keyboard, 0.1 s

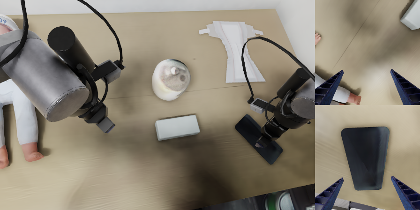R 508 665 154, 11 99 -13, 75 0 66, 103. L -83 544 181, 16 97 19, 73 1 -68, 102. Camera 709, 15 93 35, 99 -16 0

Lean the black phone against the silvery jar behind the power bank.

R> f2 L> a3
